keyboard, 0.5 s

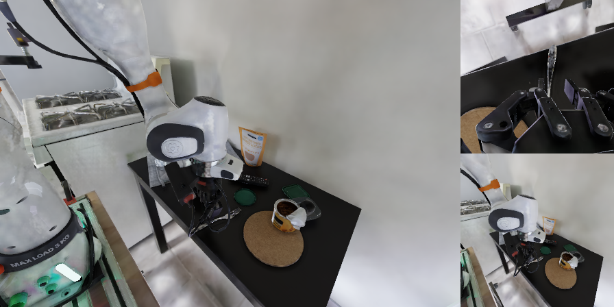R -55 447 367, -4 100 -3, -49 1 87, 33. Camera 510, 2 53 85, 100 -3 0

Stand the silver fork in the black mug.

> a1 f16 s1 x1
